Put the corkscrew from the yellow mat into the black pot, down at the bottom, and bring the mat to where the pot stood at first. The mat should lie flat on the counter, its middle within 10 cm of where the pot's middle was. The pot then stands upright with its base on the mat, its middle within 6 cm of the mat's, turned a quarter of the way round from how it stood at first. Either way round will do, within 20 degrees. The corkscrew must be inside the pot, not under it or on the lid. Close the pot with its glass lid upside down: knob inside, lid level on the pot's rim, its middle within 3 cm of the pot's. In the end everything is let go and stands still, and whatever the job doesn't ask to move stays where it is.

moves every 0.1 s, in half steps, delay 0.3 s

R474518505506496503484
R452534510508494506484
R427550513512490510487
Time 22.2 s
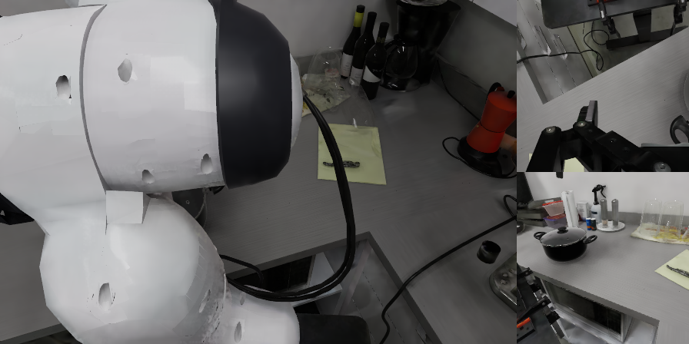C546 R488626389517594469403522513087e478535293

R438540506510492507500
R435542506511492509500
R432542509514494509500
R420548511517494512500
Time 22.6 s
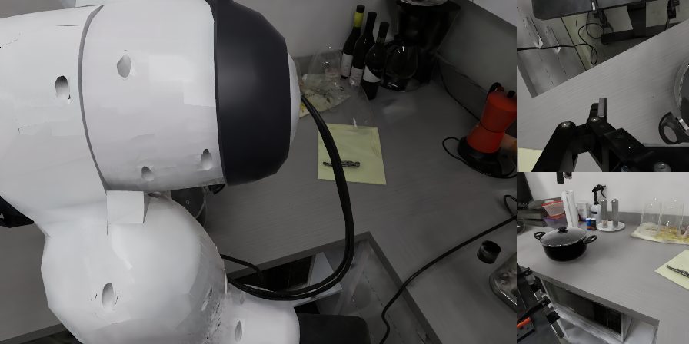C546 R482631390516595473402519510071e477535293

R439536505512496510500
R436538505512496510500
R433540507514494509500
R422548510515492510500
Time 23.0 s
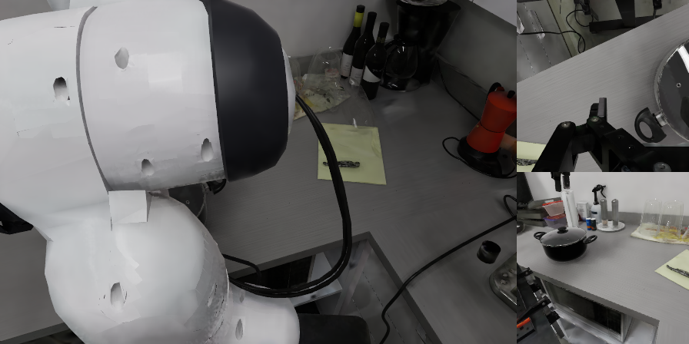C546 R471638392513597480401514506071e477535293

R438536503511496509500
R435540506511496509500
R432544509512496510500
R426548511514494512500
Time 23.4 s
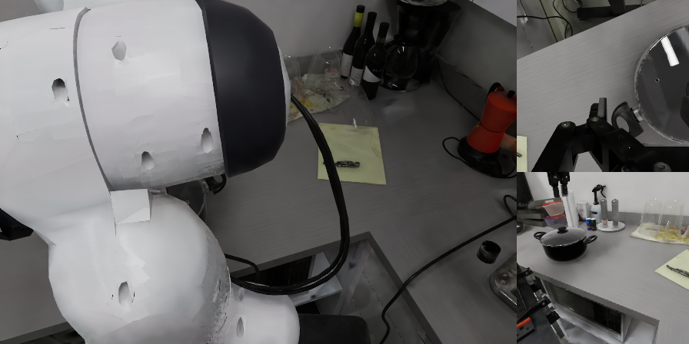C546 R462644394510599486401510502071e476535293

R436540508511496509500
R443536506510496507500
R452530507508498509500
R454526507508498509500
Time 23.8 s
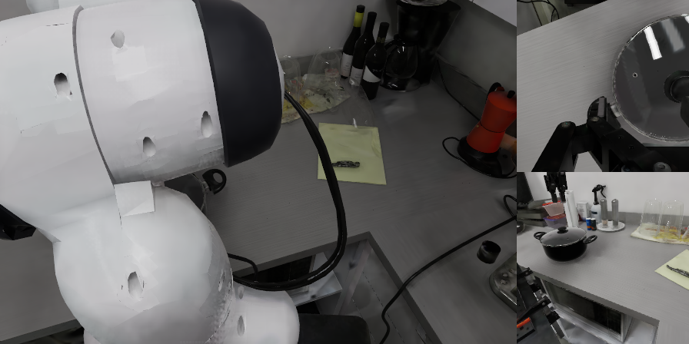C546 R453651395506600492400506498071e475535294

R459524506507498507500
R463520504505498506500
R467516503505500506500
R470514503505500506500
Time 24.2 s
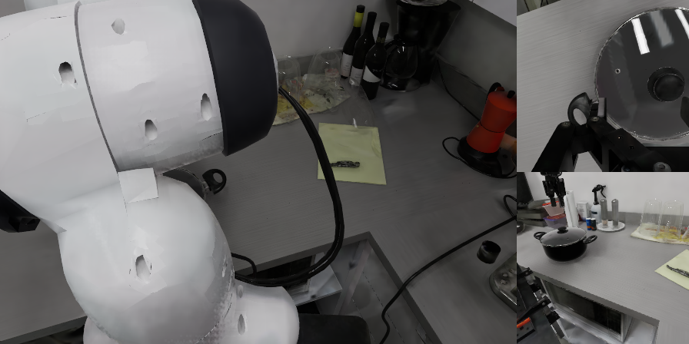C546 R448654396504600496400504495071e475536296

R473512503504502504500
R474512502503502506500
R474512502503502506500
R479510501
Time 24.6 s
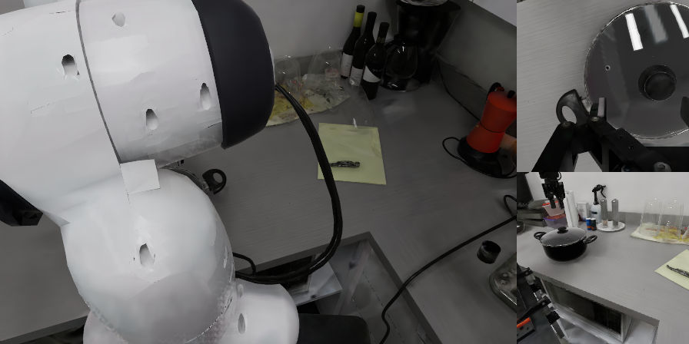C546 R444657397502600499400502493071e474536297

R483506499
R486504499
R487502498
R487500498
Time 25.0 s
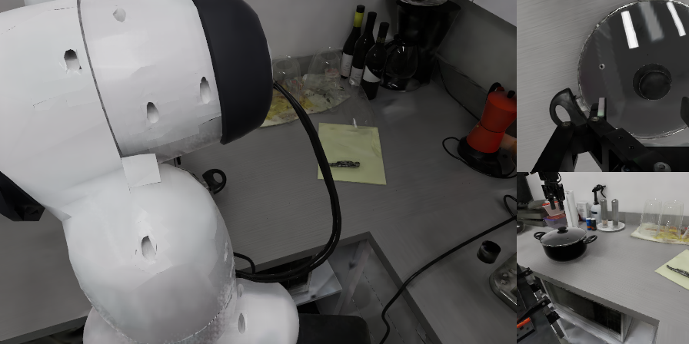C546 R443658397501600499400501493071e474536298

R487500498
R490500498
R494500500
hold
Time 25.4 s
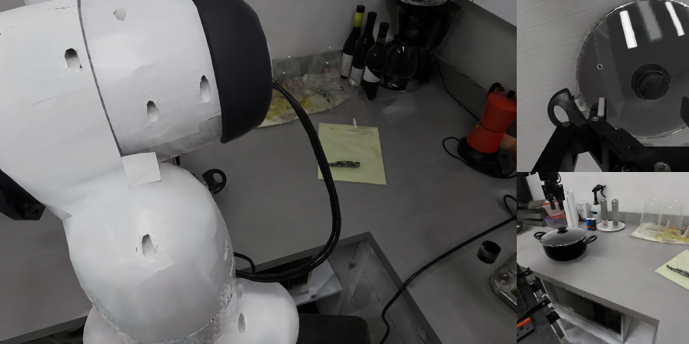C546 R442658397500600499400500493071e474536298

hold
hold
R484526501
R467550503
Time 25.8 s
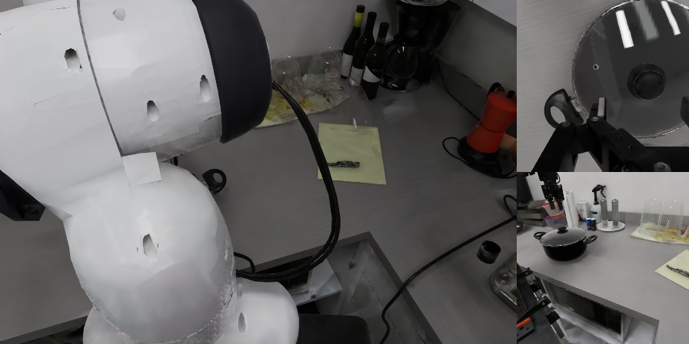C546 R441658397500600500400500494071e474536298

R467552503
R463568504
R464570509
R474560510
R485560511
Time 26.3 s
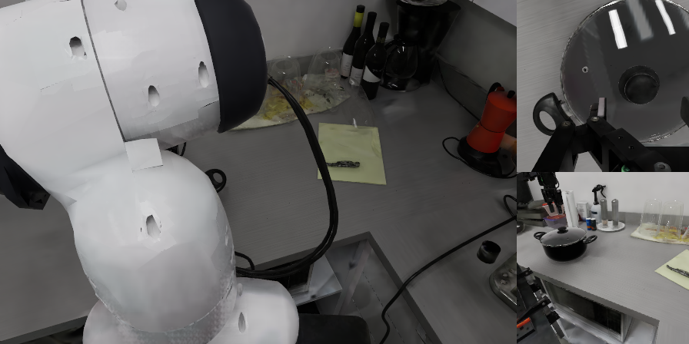C546 R436665397498600500400498495071e473537303

R495554510
R502548511
R504542510
R505534509
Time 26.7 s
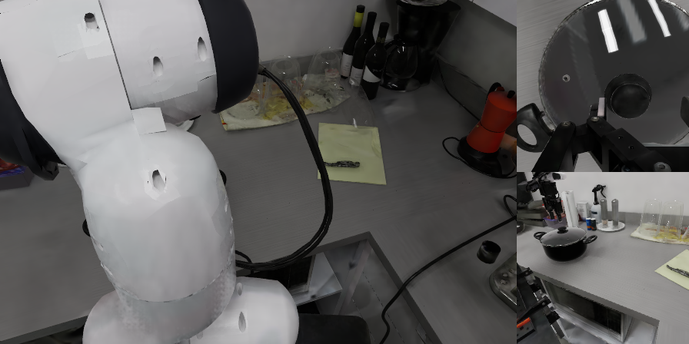C546 R432674397498600499400498495071e472538310

R507526510
R508522509
R510520510
R510520510
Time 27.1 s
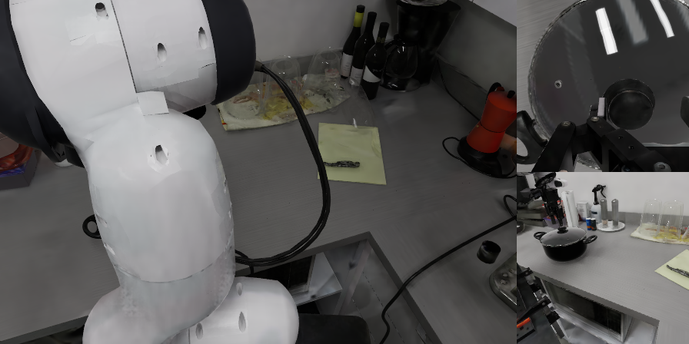C546 R431679397498600499400498495071e471540315

R511516509
R511514509
R511514509
R512510510
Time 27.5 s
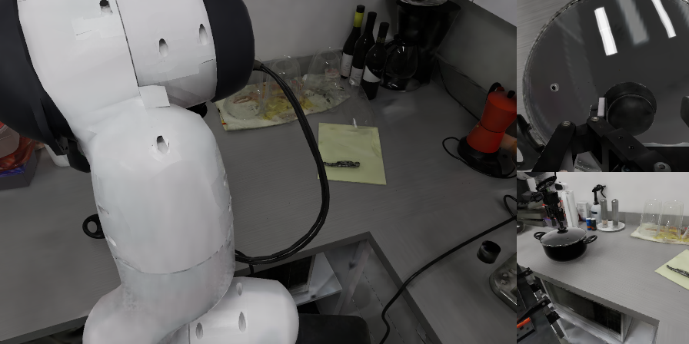C546 R431682397498600499400498495071e471540317

R512508510
R514504509
R514502509
R514502509502496496500
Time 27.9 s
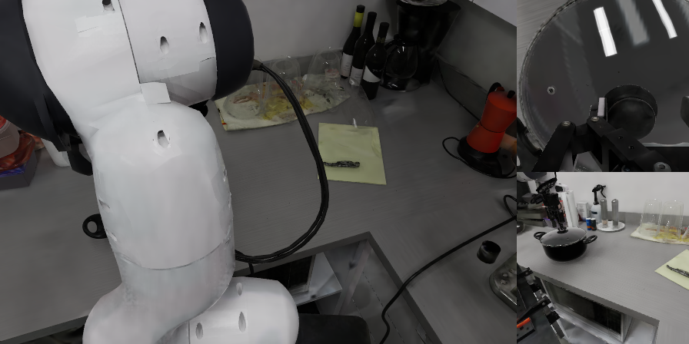C546 R431683397498600499400498495071e471541319

R512502510502496496500
R511502509
R507502507
R503500506
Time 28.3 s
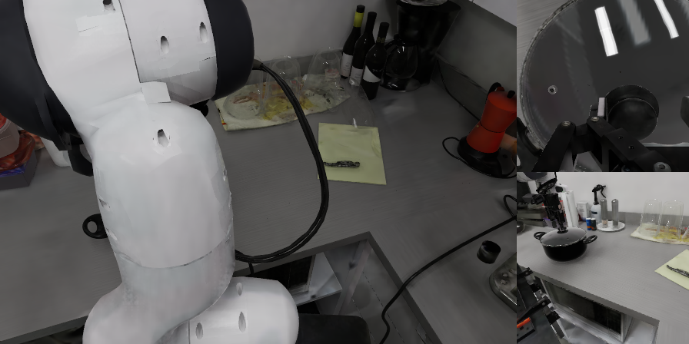C546 R432684397499600499400499494071e471541319

R498500504
R497500503
R497500503
R497500503
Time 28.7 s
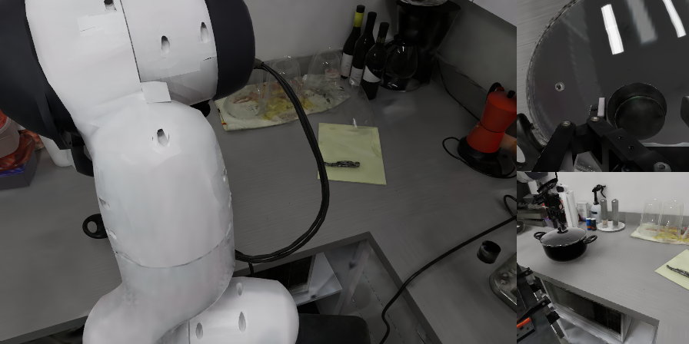C546 R433684398500600500400500494071e471541319

hold
hold
R499500499500500500460
R499498499500500500460
R499498499500500500460
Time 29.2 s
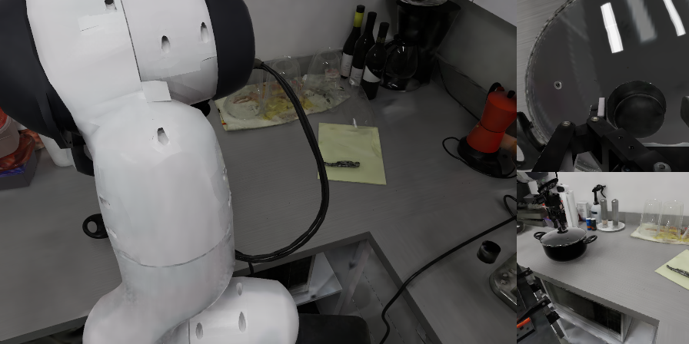C546 R433684398500600500400500494071e471541320

R499498499500500500460
R497498497500500500460
R497498497500500500460
R497498497500500500460
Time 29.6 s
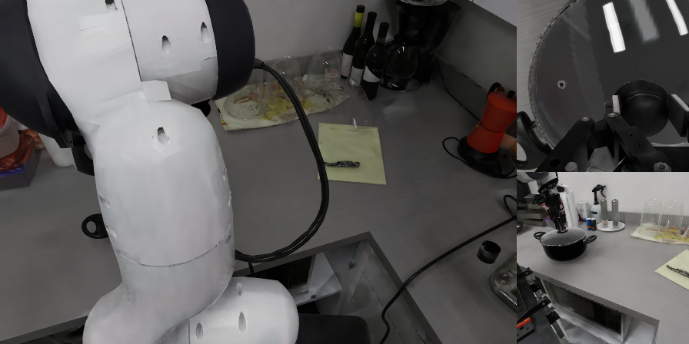C546 R433684399500600500400500494046e471541320

R497498497500500500460
R497498497
R497498497
R497498497
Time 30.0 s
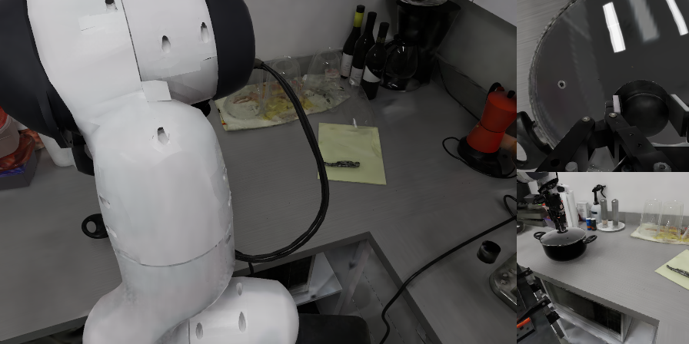C546 R433684398500600500400500494046e471541320

R497498497
R497498497
R497498497
R497498497
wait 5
R501466499
R501432499
R495406494
R488386492
R467404476
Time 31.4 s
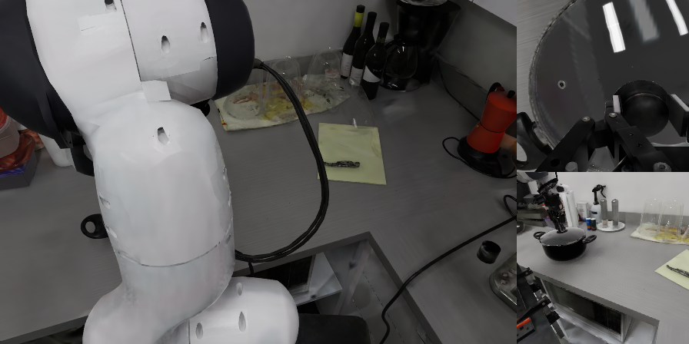C546 R432683398500600499400500494046e471541317

R452432460
R440460447
R455480454
R458488452
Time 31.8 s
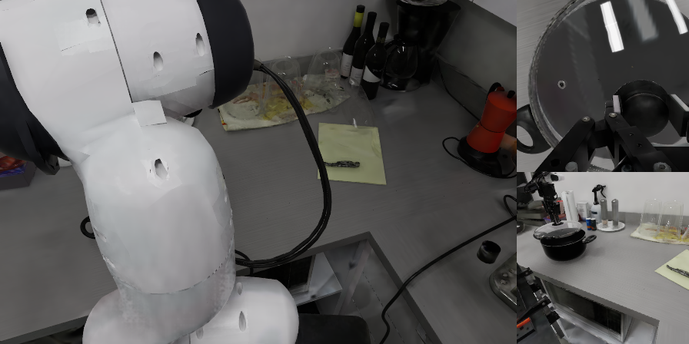C546 R428672396501600500400501494046e471538310

R456488453
R450486449
R458484460
R455482457
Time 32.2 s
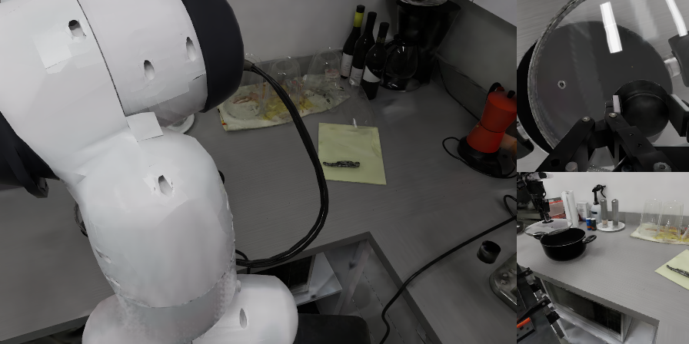C546 R418671388501600499400501492046e469537306

R451482456
R444482451
R456484462
R453484459
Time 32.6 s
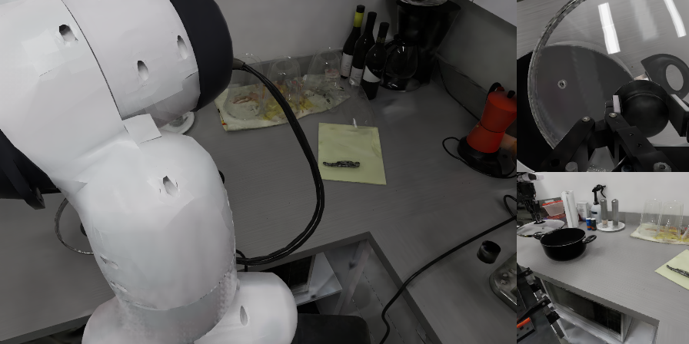C546 R409671380501600499400501492046e468537304

R451484459
R444484454
R453484464
R448484464
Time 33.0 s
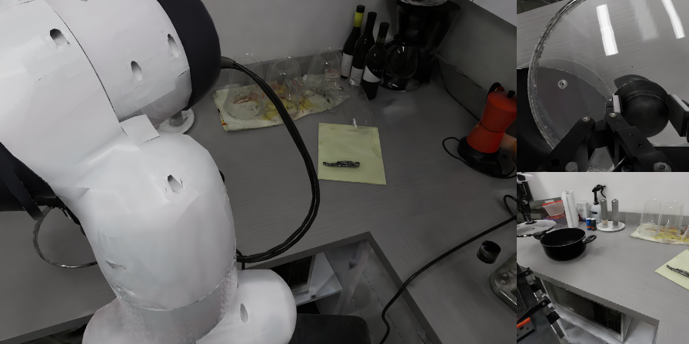C546 R399671371501600499400501492046e466537302

R443486465
R434486461
R442486472
R436486472
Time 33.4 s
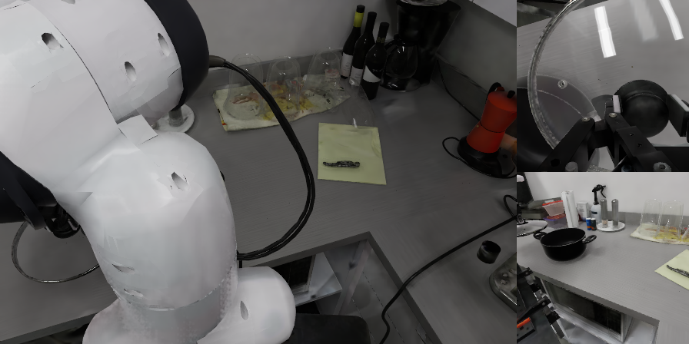C546 R391671362501600499400501493046e465537301

R430490472
R423492467
R434492479
R432498476
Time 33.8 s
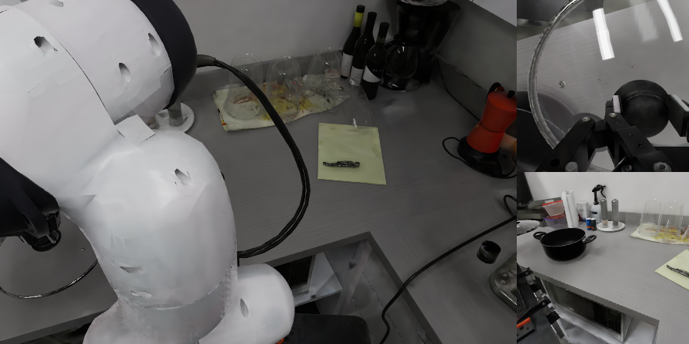C546 R383670354500600500400500493046e463537300

R430504475
R429508473
R441536484
R453560497
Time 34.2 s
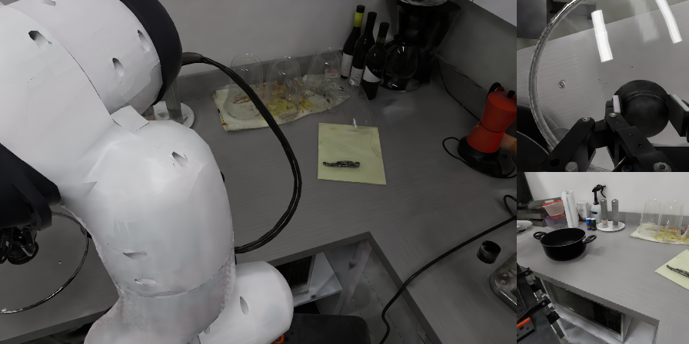C546 R374671346500600501400500493046e461538303

R466576510
R474590519
R478596523
R479600525
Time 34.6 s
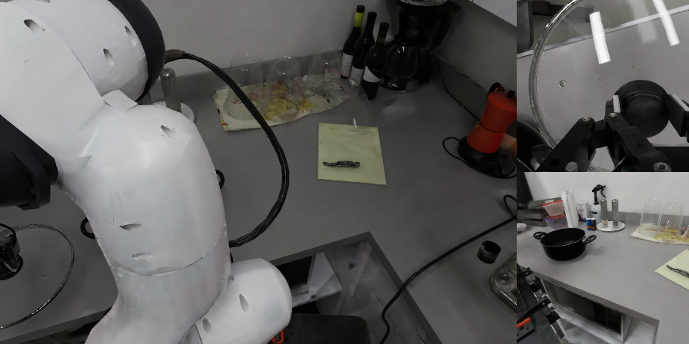C546 R368677341501600501400502493046e456541309

R481578523
R479570522
R478560523
R479554525
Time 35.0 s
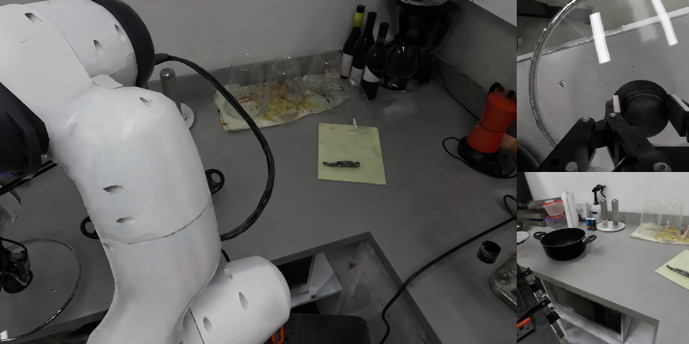C546 R368690341502600500400502493046e451546318

R481548523
R484542523
R484534523
R486528524
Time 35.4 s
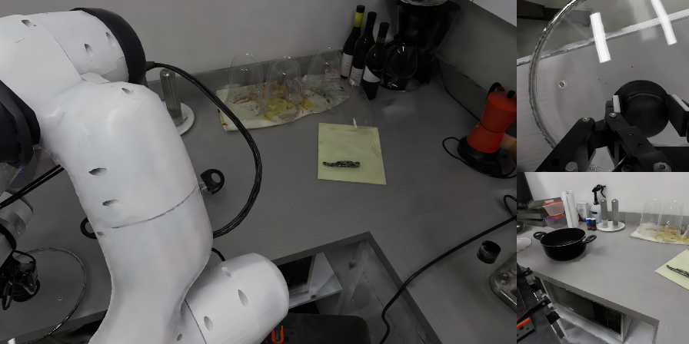C546 R368700341502600499400501494046e446551325

R486524524
R486516524
R486514524
R488514522
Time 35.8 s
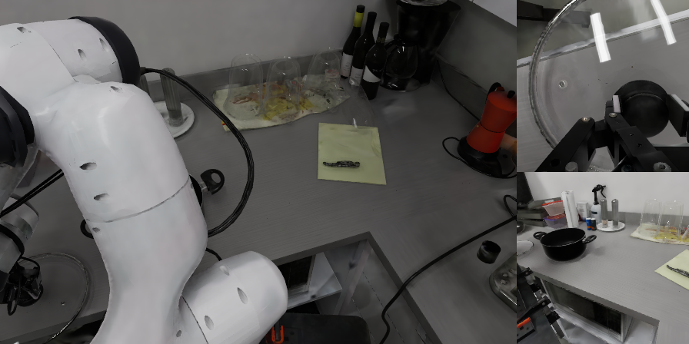C546 R367705341502600499400501494046e443554328

R489518524
R491514522
R491510522
R488506522
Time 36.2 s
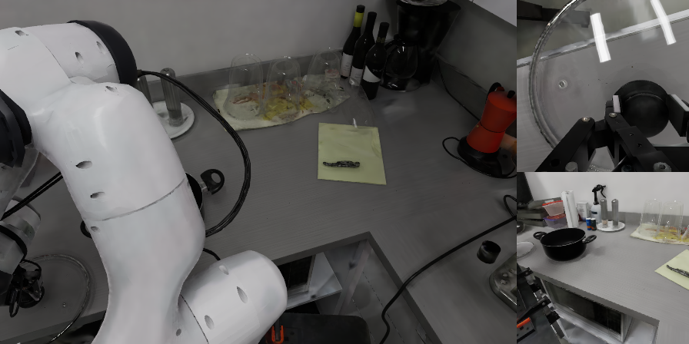C546 R367707341501600499400501494046e442555329

R491504522
R491504522
R492502518
R495502513
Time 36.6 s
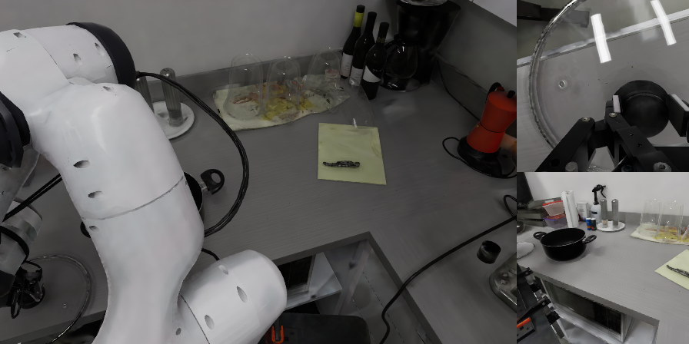C546 R367708341501600499400501494046e441556329

R497500506
hold
hold
hold
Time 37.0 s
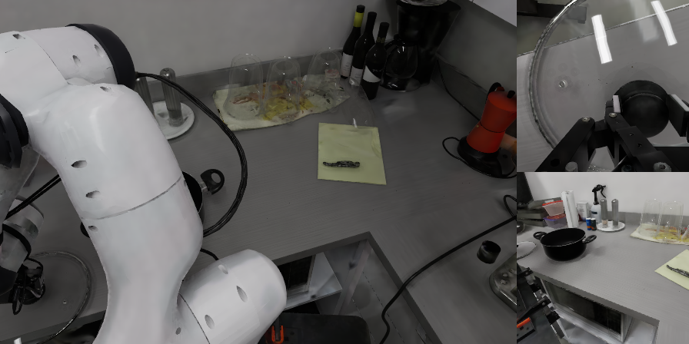C546 R366708344500600500400500494046e440557330

R501500499500500500519
R501500499500500500519
R501500499500500500519
R504500499500500500512
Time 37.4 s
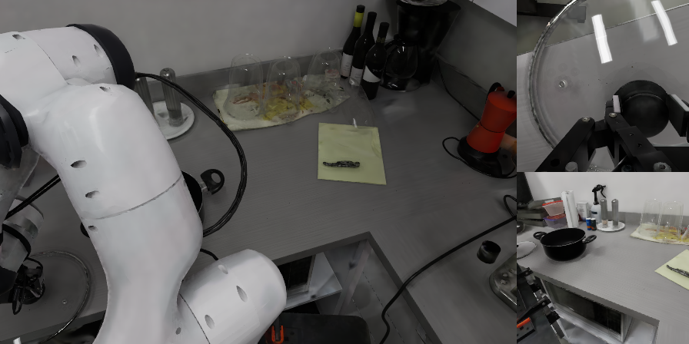C546 R365708344500600500400500494046e440557330

R509502497
R509504497
R509504497
R509502497
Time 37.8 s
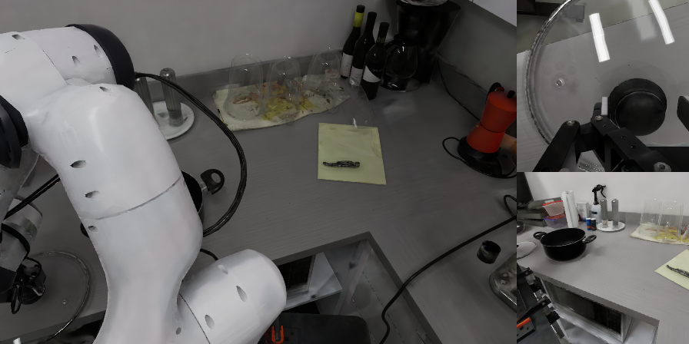C546 R365708344499600500400499494066e440557330

R507502496
R507502496
R506502497
hold
R508456506
R515412513
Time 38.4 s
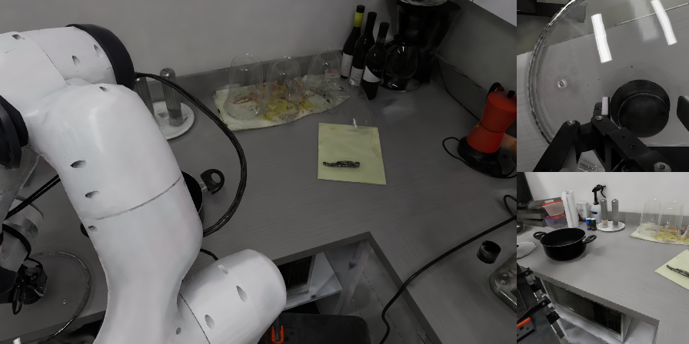C546 R366708344500600500400500494065e441557329

R537378531
R563360545
R589362554
R603372555
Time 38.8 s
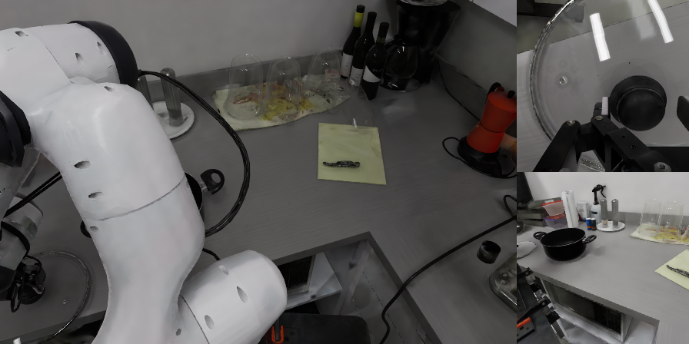C546 R365702345498600500400498495065e445553327

R609402546500498494470
R606428538499500496470
R597450528497500497473
R594468525497500497484
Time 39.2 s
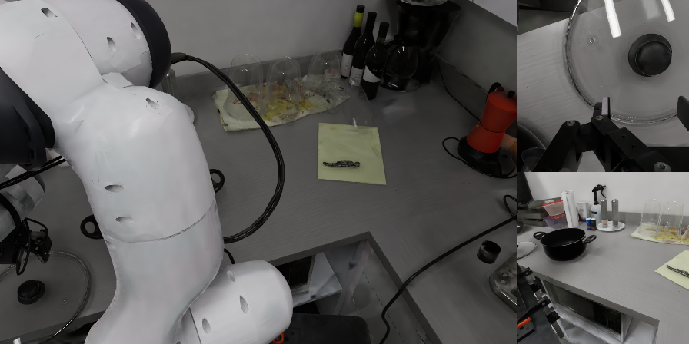C546 R376684356498600501400498496062e456543317

R594480525496502498494
R597486528
R573490520
R573490522497500500500
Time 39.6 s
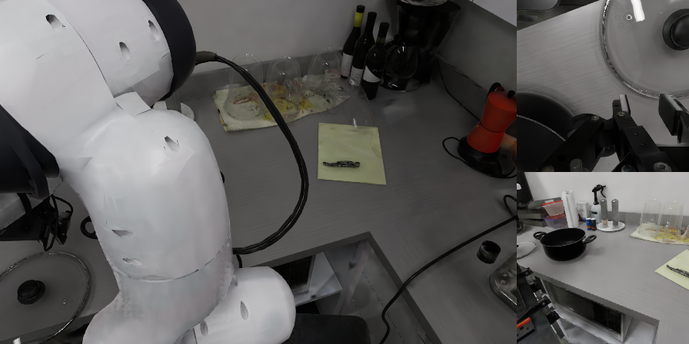C546 R389678362499600502400499499035e463539307

R573492525499502501500
R582492530497504503500
R566492524
R566492526498502504500
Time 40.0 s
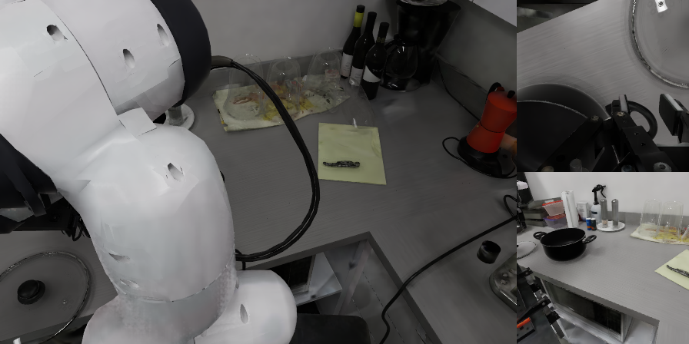C546 R401678366500600501400500501035e466538303

R570492528
R579492533498502504500
R561494525
R564494528498502504500
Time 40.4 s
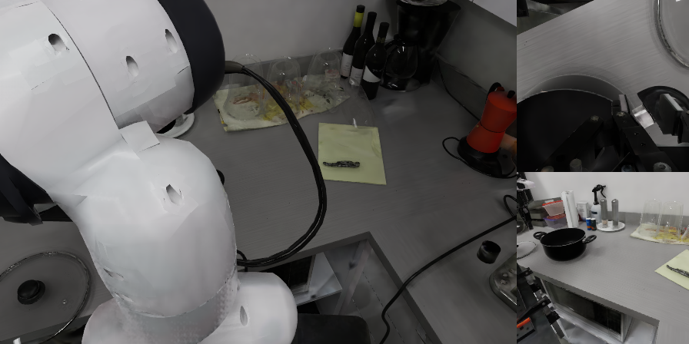C546 R411678371499600501400499505035e468537301

R567494528500502506500
R577494533500502506500
R561494525
R564494528498502504500
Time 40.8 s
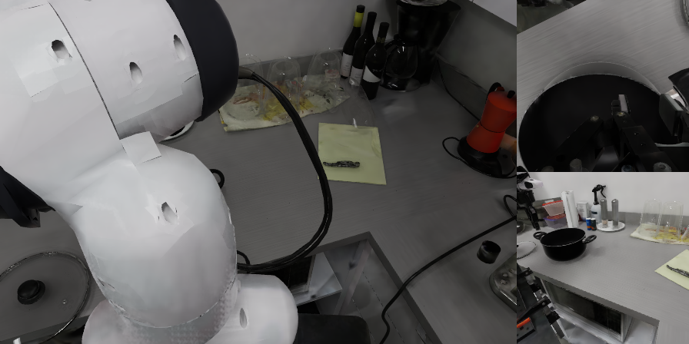C546 R421677375499600501400499508035e469536300

R565494529
R577494535498502504500
R560496526
R564496528498502504500
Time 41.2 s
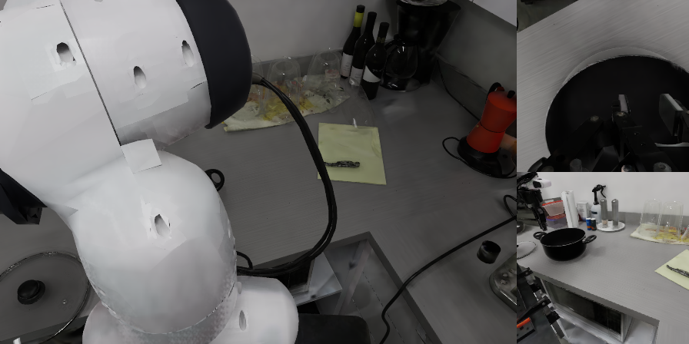C546 R432677381498600501401498511035e472536300

R565496529498502504500
R571496532
R560496529498500504500
R553496527498500504500
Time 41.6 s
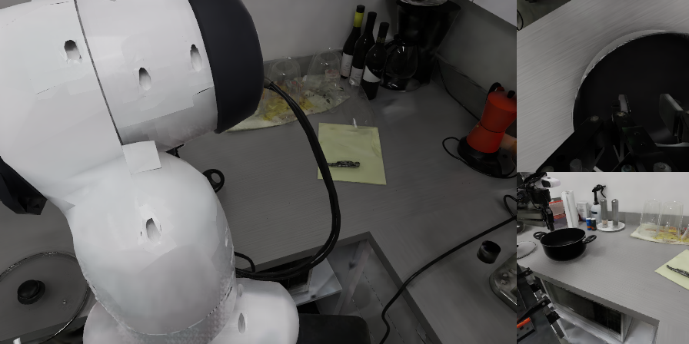C546 R442677385498600501401497514035e473536300

R543496526
R536496527498498504500
R533496527
R526496525498498504500
